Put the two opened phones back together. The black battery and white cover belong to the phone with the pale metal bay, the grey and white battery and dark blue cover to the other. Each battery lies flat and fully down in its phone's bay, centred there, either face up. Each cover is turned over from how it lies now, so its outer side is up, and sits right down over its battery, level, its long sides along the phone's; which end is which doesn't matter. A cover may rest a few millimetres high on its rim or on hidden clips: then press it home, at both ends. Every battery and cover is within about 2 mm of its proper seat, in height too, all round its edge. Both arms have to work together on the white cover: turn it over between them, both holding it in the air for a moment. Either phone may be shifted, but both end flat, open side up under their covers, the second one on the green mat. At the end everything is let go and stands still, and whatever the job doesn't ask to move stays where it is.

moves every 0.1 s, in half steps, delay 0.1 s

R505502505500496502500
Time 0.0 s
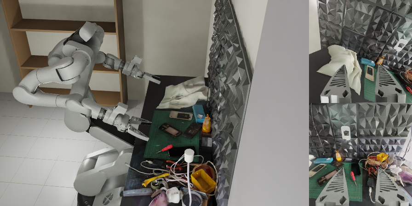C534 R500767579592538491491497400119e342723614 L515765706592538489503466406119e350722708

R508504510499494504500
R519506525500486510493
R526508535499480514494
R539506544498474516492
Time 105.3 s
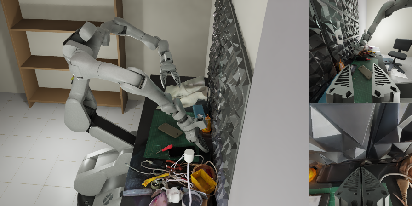C534 R579809587557581489481500402000e478686552 L531757672515535408401500484085e447690777

R496496501
R496492501
R487480501e489492485
R484468498e483486477
R476464496
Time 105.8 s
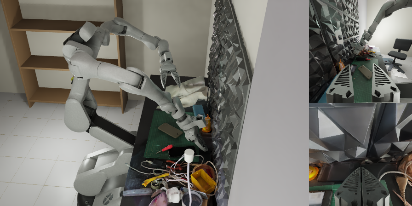C534 R575807588556582489481500402001e477684551 L531757672515535408401500484085e447690777

R479456495
R493466494
R506482493
R510490494
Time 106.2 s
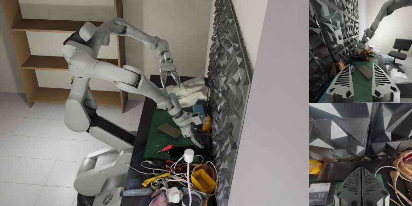C534 R572802588555583490481500402001e474681548 L531757672515535408401500484085e447690777

R508492494
R508492494
R508492494
R505494495
R503498497
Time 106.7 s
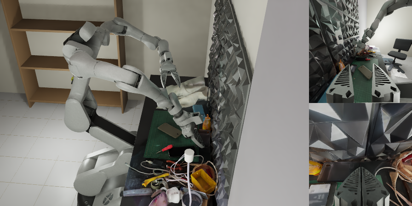C534 R572802588556582489481500402001e474681548 L531757672515535408401500484085e447690777

hold
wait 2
R496494501504500499500
R489486502510498500500
R480474507524498502500
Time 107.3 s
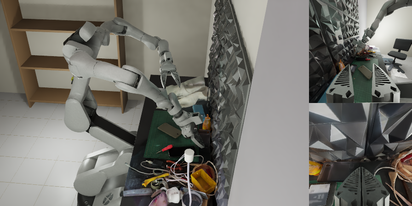C534 R572800588557582492481503402001e471680545 L531757672515535408401500484085e446691777

R470464511534498502500 Le487528503
R464460514538500503500 Le485534504
R463460518540500504500 L491516502
R463462524540500506500 L497504503
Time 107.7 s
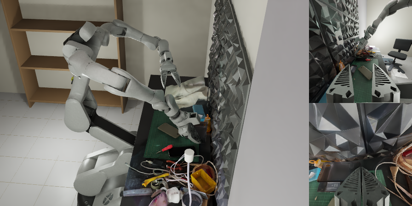C534 R565793591555582514483527405000e459679536 L531758672514535408401499484085e445695778

R463464526540500506500 L505494503e485534503
R463468532540498504500e436528468 L504494501e481546504
R460470536540498504500e439534473 L496508501
R458476535540500506500
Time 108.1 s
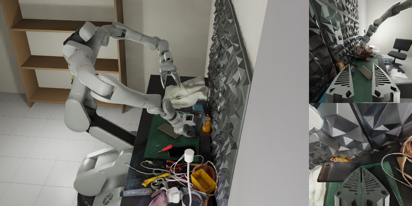C534 R558786598553577537483552416000e447682529 L531757672515535408401500484085e443699778

R460480536540500506500 L503496503e484540500
R464478539540500504500 L503496503e482550500
R462482538540500506500 L499502498
R461484540540498506500
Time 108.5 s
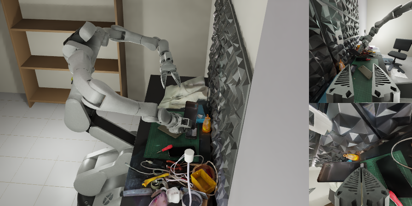C534 R551781606551565557482573433000e440687527 L531757672515535407401500484085e441703778

R461486542540498506500
R461486542539498508500 L503498495496500499500e491544496
R462486544539498508500 L500496482491500502500e494554492
R464486545540500506500 L504486460478498507500
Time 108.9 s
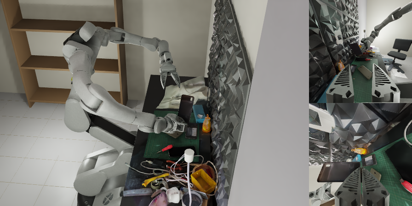C534 R544777614548548574481588456000e438691526 L531757670515533407401499484085e441709777

R462488546540498506500 L505484446471498507500
R462490546540498506500 L511476439467498508500
R464492547539498508500 L514470435465496508500
R464494547537498507500 L513470437465496508500
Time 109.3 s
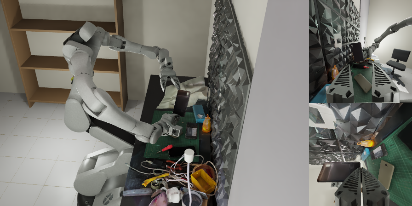C534 R538773623546527585479596481000e440696528 L531755658513514402402488485085e442721772

R467496541534498506500 L511476445469496507500
R474498531525498506500 L512480460476496504500
R479498526521498505500 L510482467481498504500
R486494523520500503500 L509484471483498502500
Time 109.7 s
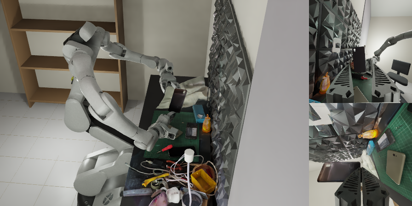C534 R533771629545511589477597499000e444702530 L532752649515498401403481486085e443731767

R487498521516500504500 L508484475485498503500
R490496516514500503500 L507486481487498503500
R493494513512500503500 L506490485491498502500
R493496511510500502500 L505492489494500501500e508506492
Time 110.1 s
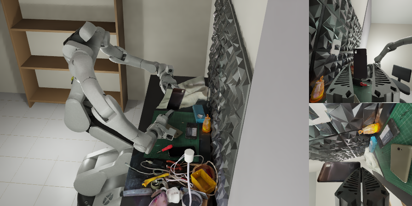C534 R531771632544504590476597507000e446705531 L532750644515490402403478487085e444736763

R496494509510500502500 L507492489494500501500
R496494509510500502500 L510492492494498501500
R496494509510500502500 L509490490492498500500
R496494509508500502500 L507492489492498500500
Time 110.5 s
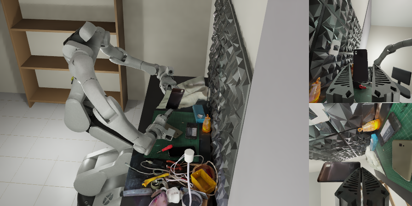C534 R530771634544500590475596512000e447707532 L532750642516486402404476488085e445737762

R497496505506500501500 L506492493
R501494502 L505494497
R501496502 L504494499
R502494500 L504496501
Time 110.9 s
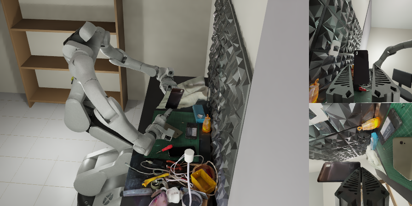C534 R529771635544499590475596514000e447708533 L532749641516484403404476488085e445739760

R502494500 L502496500
R502494500 L502494500
R502496500 L502496500
hold
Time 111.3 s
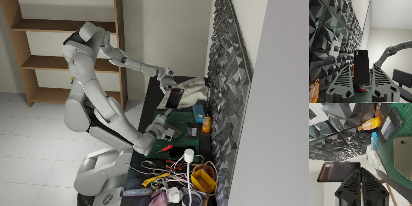C534 R529770635544498590475596514000e447708533 L533749641516484403404476488085e445739760

hold
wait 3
L501500494
L501498488
L503496480500498500500
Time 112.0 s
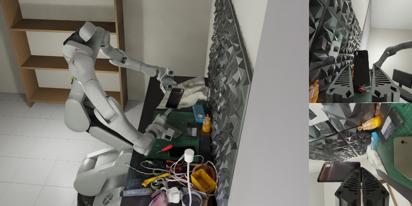C534 R529770635544498590474596515000e447708533 L533748641516484403404476488085e445739760

L502494474500496498500
L501494478
L498496481
L500498482
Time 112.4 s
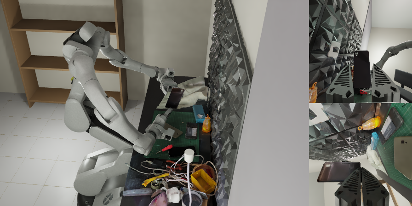C534 R529770635544498590474596515000e447708533 L533748637518484403404477486085e445740759

L502496484
L501496486
L501498486
L499500485
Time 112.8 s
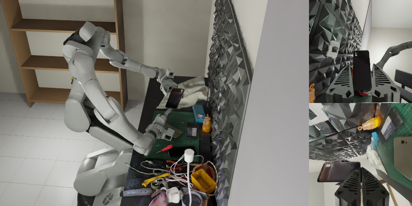C534 R529770635544498590474596515000e447708533 L534748634518484403404477486085e446741758

L501500488
L500500492
L501500494
L501500496502500500477
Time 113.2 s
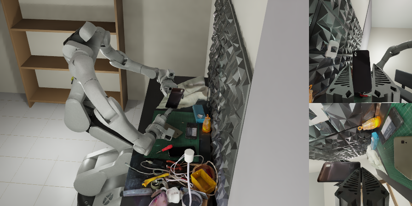C534 R529770635544498590474596515000e447708533 L534748633518484403404477486085e447741757

L501500496502500500477
L500500498500500498489
L500500498500498500490
L500500498500498500490
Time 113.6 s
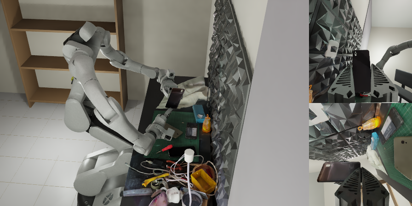C534 R529770635544498590475596515000e447708533 L534748632518484403404477486073e447741757

hold
hold
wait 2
R500500500500500500524
R500500500500500500524
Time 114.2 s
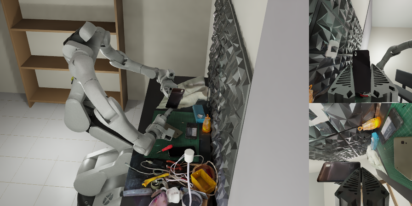C534 R530770635544498590475596515007e447708533 L534748632518484403404477485073e446741757

R500500500500500500516
hold
hold
hold
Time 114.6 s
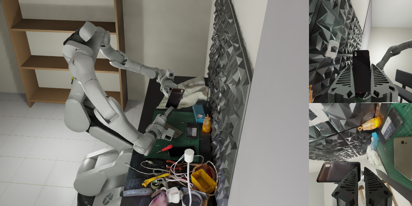C534 R530770635544498590475596515023e447708533 L534748632518484403404477485073e446741757

hold
R498506501 L500498502
R496510501 L500494502
R495514488500500500506 L501490502
R493516478498500500505 L503486505
R492506455498500500512 L505492512506504499490
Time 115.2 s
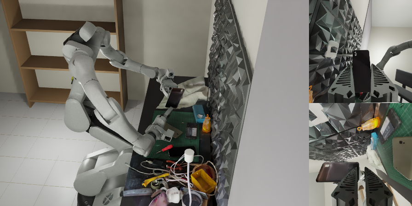C534 R529771633544497590475596515027e446709533 L534747633518485403404478485073e447740758

R493496436500500500510e470506489 L506500516513506499490
R496490425500500500516e464506487 L510512517524508496490
R491494420500502502512 L511524515530510495490
R494500449498502501506 L508516510521506497490
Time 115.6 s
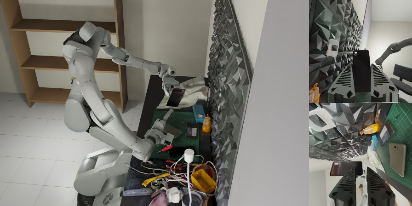C534 R527769620544497590475595516046e443710531 L536750636514499401403482487073e451735761

R499494454498502500510 L511518505521506497490
R498488442498500500510 L516534502530510495490
R499490446498500500509e481506495 L523532499534510494490
R501494461500502500505e482512498 L527530500534510494490
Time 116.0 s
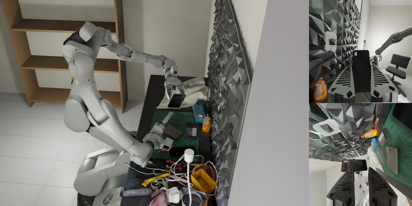C534 R527765611543496590476596516058e440709530 L538757636508518402402486489073e458728762

R491512477 L525530498534510494490
R494510490 L528526496532510494490
L528526496532510494490
L528524495532510494490
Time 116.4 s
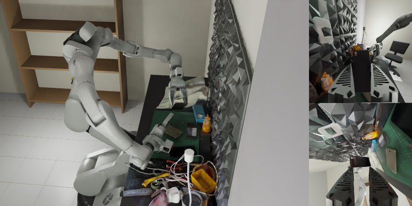C534 R526767609544497590475595516059e438710530 L541766634502542409400492495073e469721759

L528522495532510494490
L529522493532508494490
Re490510500 L529522493532508494490
Re490512500 L527522492532510494490
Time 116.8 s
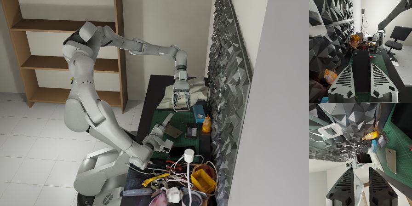C534 R528765609544496589476596516059e438711530 L545775633498563422400497500073e481714752

R490514498 L527522492534510494490
R498504500 L525522490534510494490
R504498501 L525520490532510494490e558436438
L525522492532510495490e555432433
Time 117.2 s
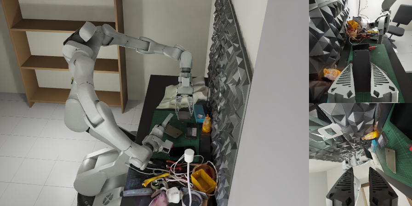C534 R526767608545497589475595516059e437712530 L547785632494581441400499508073e492706741

L532518495531508493490
L527520492529508493490
L516532492522506495490
L514536493515504497490e519472447
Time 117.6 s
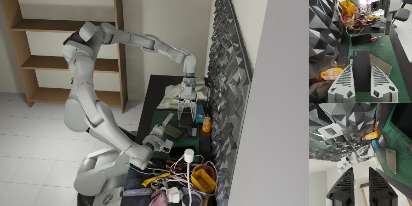C534 R526767609545497589475596516059e437712530 L552791632495591459401501514073e499698728

L507526496508502500490e512472466
Re492510500 L514512495
Re490510500 L511518497
R492508498 L502526499
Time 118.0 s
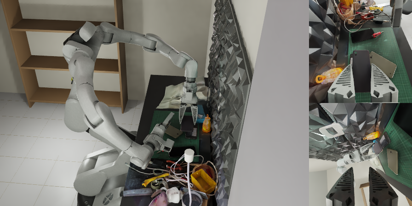C534 R527767609545497589475596516059e437713530 L554797632495593462401501515073e501695722

L500524500
R504494501 L502520500e502492490
R502496500 L502516500e504488493
L509502498
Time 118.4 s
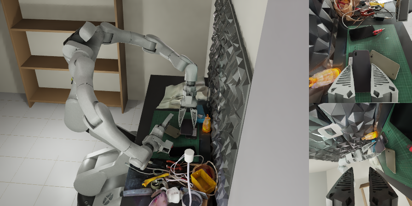C534 R527767608545497589475596516059e436713530 L553802632495593463401500515073e502696721

L507502498
L502508499
L500510500
L498510500
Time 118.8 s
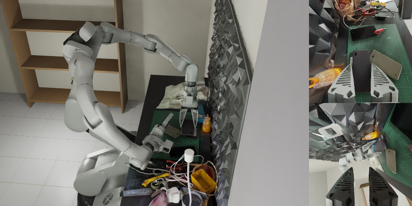C534 R526767608545497589475596516059e436713530 L554803631495593462401501515073e502696720

L500506500
Le503490497
Le503490497
L506494499
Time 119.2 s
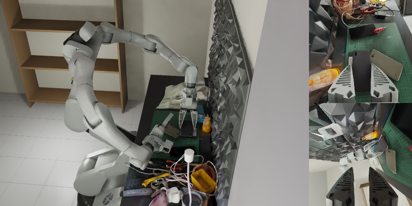C534 R526767608545497589475596516059e436713530 L554805632495593463401500515073e502696720

L504494499
L500500502
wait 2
Le506470493
Le509442482
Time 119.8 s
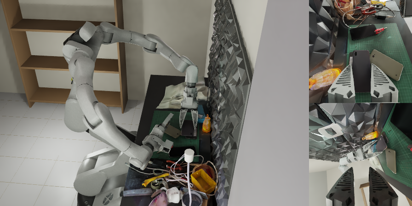C534 R526767608545497589475596516059e436713530 L552806631493593463401499515072e502693718

L516488502e509430473
L515486499e507428465
L521484497
L533480498498498491490
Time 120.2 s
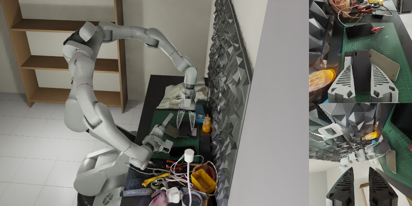C534 R526767608545497589475596516059e436713530 L552805631493593463401498516072e503685715

L519494505
L509498506
L504498501
hold
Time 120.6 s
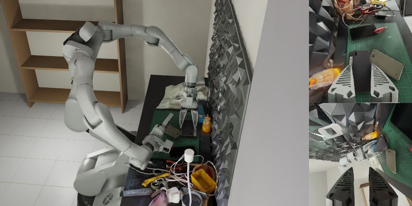C534 R526767608545497589475596516059e436713530 L554804631495593462401501515072e504682714

hold
hold
hold
hold
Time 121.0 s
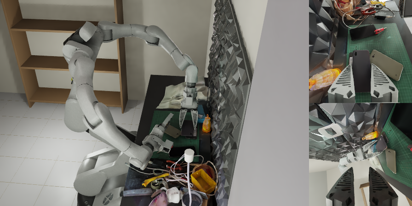C534 R526767608545497589475596516059e436713530 L554804631495592462401501515072e504682714

hold
L508502502
L514504501
L518508500501498502490
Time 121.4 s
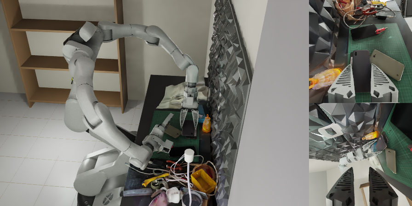C534 R526767608545497589475596516059e436713530 L556804631496592462401501514072e504682712

L518510500
L512508501
L506510501
L506512501
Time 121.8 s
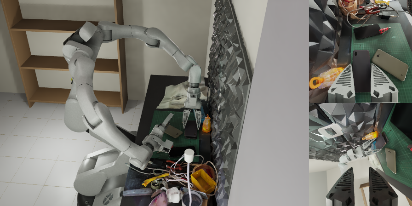C534 R526767608545497589475596516059e436713530 L560805631495592462401501513072e504683708

L502512500
L498512501
L495508503
L495506503
